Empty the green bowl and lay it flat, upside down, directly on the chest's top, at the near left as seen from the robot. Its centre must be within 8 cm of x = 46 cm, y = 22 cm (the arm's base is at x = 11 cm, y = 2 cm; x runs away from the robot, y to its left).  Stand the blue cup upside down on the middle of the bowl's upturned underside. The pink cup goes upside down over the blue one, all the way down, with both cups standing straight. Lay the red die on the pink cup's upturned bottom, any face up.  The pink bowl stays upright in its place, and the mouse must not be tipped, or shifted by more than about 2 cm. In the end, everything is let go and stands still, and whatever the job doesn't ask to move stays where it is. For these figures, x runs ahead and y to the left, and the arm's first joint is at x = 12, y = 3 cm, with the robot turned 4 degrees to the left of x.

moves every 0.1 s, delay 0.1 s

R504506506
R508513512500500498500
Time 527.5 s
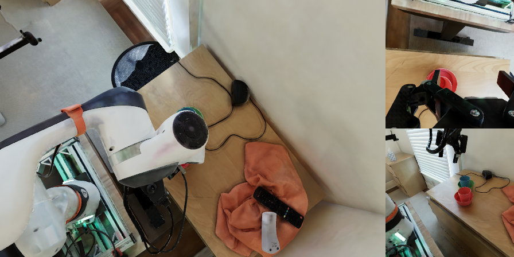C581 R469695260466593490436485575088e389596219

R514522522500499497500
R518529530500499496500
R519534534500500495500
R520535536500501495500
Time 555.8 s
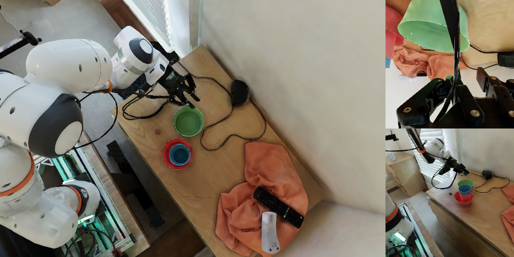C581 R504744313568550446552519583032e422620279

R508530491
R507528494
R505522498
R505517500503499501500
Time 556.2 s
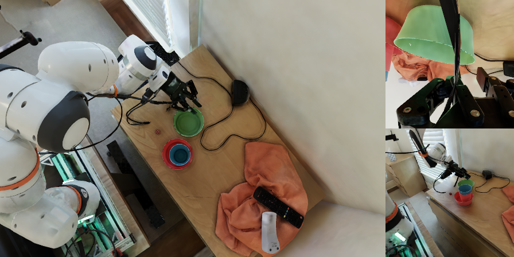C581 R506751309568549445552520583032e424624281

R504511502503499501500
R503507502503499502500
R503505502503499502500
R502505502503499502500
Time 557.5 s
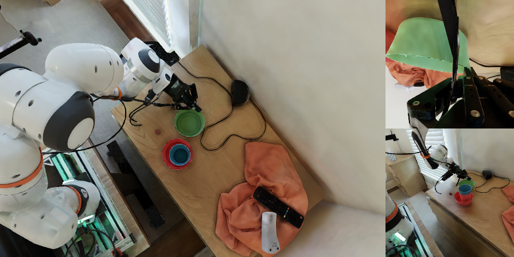C581 R507754310568551447552518584002e426625282

R496489499
R485480498497504501497
R475471497494507502497
R462468495490512503497
R454468495488514504497
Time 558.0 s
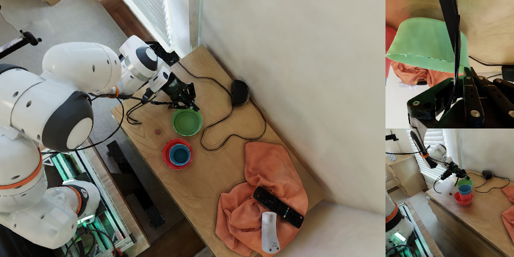C581 R503751310565550443555520581002e424624282

R455473497488514504497
R453476498487514505497
R453478497487515505497
R457481498487515505497
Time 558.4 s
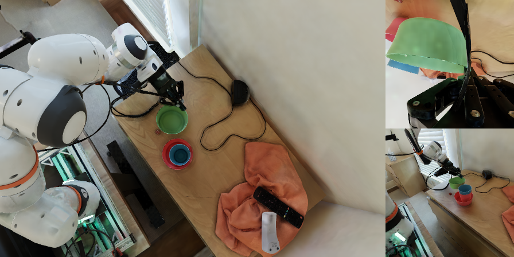C581 R491745309557546432563528572002e421624283

R455483499487515505497
R453485499486516505497
R456487500487515505497
R461488502488514505497
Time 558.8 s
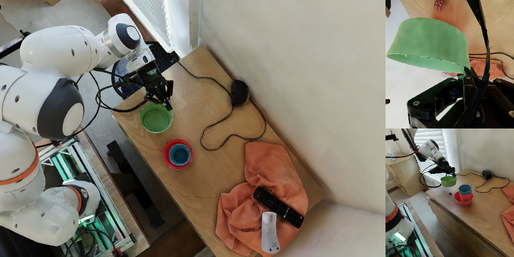C581 R477740307544539419573538557002e419626286

R465489502489512505497
R475492503485503521497
R483494503481493537497
R489495502476485553497
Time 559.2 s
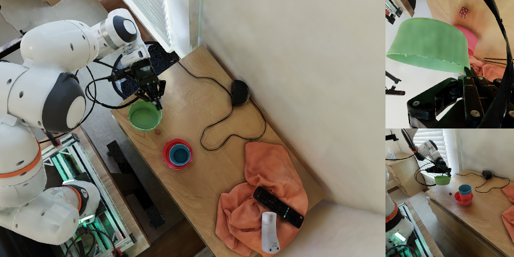C581 R470738308537534414567555550002e419629289

R492496501473481563497
R495495500471479568497
R498495500470477571497
R499495501470475571497
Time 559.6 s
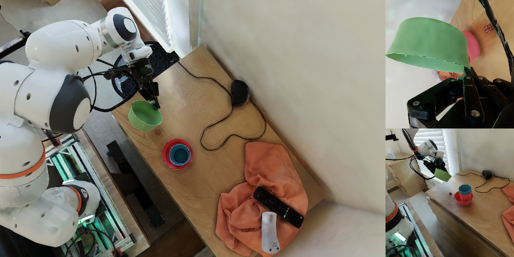C581 R468738308534535413507592539002e421630288

R499495501470474572497
R499495501471474570497
R499495501478481552497
R499495501477481552497
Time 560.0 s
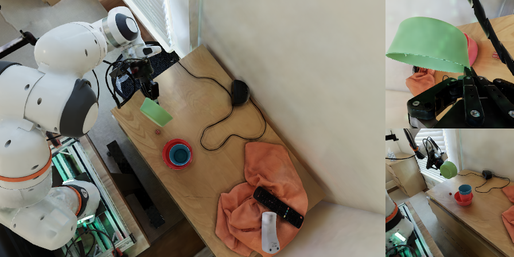C581 R468738308534535413440579509002e425630286

R499495501477481553497
R499496501475480557497
R494497501481488543497
R489498500487495528497
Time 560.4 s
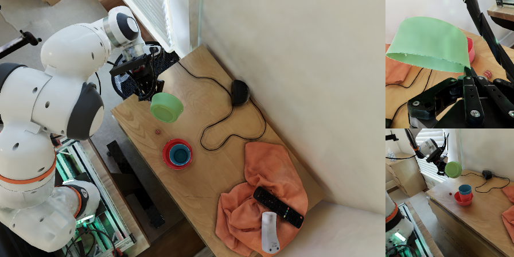C581 R468738308533535412411544484002e427631286

R477499500489503521498
R466501500490508520498
R457502501489512521498
R454503501489514522498
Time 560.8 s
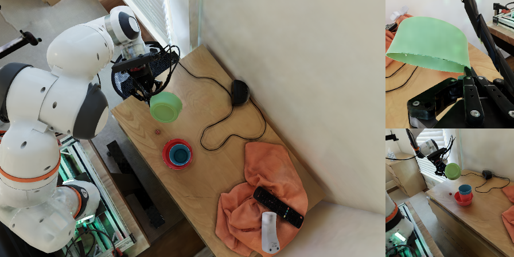C581 R462738307526533409404521480002e429633287

R454504502489515522497
R454505502489515523498
R452510502490515522497
R453513503490514522498
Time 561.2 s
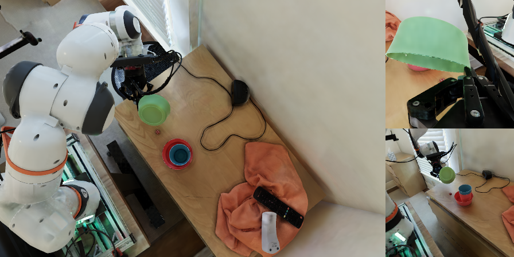C581 R450740306509528405400500491002e431639290

R463510503492511517497
R468510503492510515498
R471509503493509513498
R472508504494508512498
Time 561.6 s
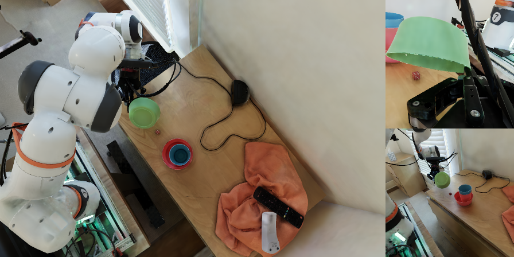C581 R439746306495522403401483501002e433647293

R475506504494507510498
R478504504495506509498
R483501504495505507498
R485499503496505507497
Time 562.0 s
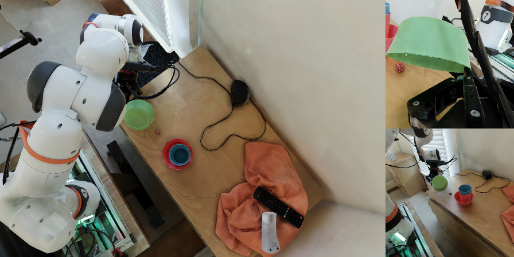C581 R434749306490519402403477505002e433652294

R486498503496505506498
R485498503496505506498
R485499503496505506498
R485499503496504506498
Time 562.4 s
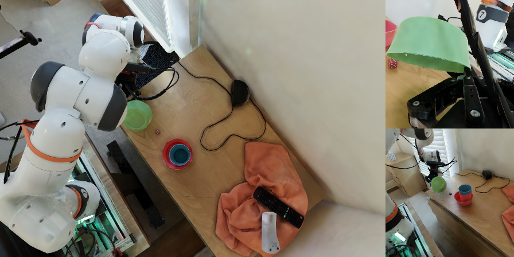C581 R431751306487518403404474508002e434654295

R488498503496503505498
R490496503496503505498
R492494503496503504498
R493493503497503503498
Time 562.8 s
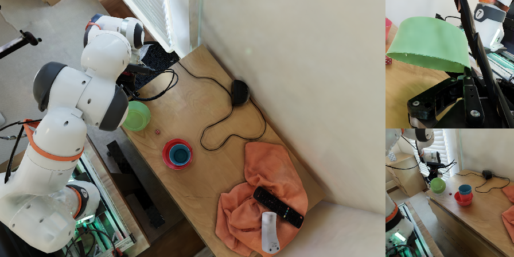C581 R430752306485517402404472509002e434656295

R493493503497502503498
R493493502497502503498
R495495502498502502498
R497498502
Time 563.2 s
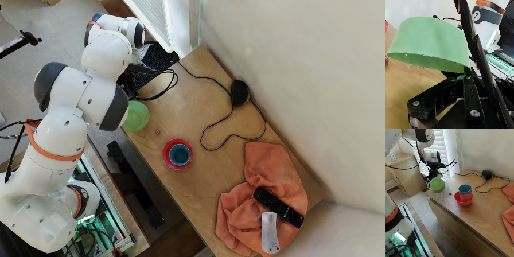C581 R429750307483515403405470512002e434657295

R498499501
hold
hold
hold
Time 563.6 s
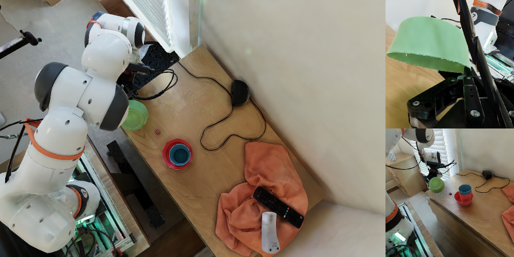C581 R428750307482514403406469513002e434657296

hold
hold
hold
hold
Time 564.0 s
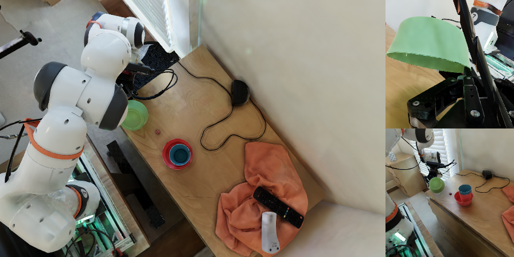C581 R428750307483514402406470513002e433658296

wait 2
R500502500
R500505500
R500511500
R500517500
R500519501
R500520501
R500517502
R500513502
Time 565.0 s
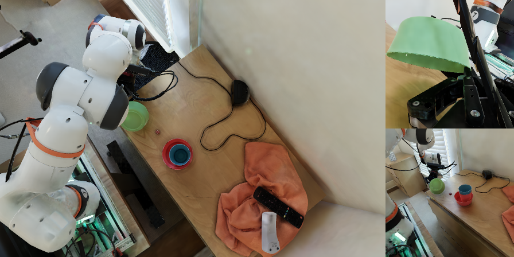C581 R428753306482512402406470513002e433660297

R501510503
R501508503
R501508502502499500528
R501508501501499500528
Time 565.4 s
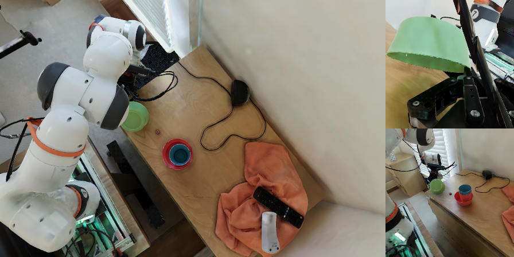C581 R428754307482513402406470513003e433661297

R501507501501499500525
R501506500501499500515
R502504500501499500506
R503502500
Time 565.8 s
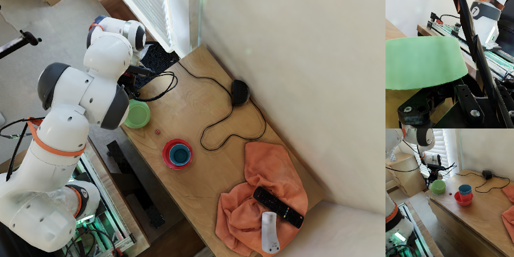C581 R428756307482513403406469513030e433662297

R503500500
R502499500
hold
hold
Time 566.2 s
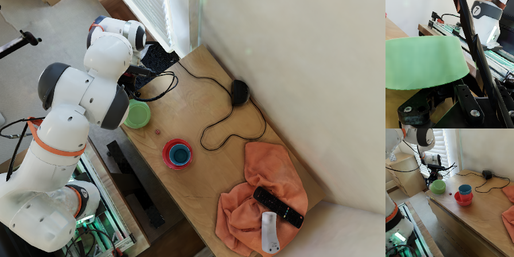C581 R428756307483514402406469512030e433662297

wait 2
R500501501502500498500
R500503503504500495500
R501506507508502490500
R501507509511503486500
